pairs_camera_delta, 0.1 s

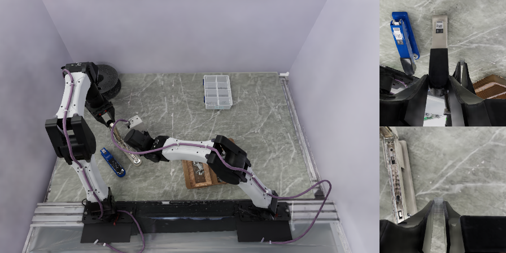R -206 79 999, -42 -21 88, 82 -50 28, 12. L -329 -20 937, 4 56 82, 74 -57 35, 27. Camera 962, 2 -52 -86

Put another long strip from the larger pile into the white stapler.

R: position x=-24 y=-1 z=-27 rotation rx=+1.0 ry=-6.0 rz=-5.4 grip=-12 | L: position x=-6 y=-3 z=+5 rotation rx=+1.1 ry=-2.0 rz=+0.7 grip=-11
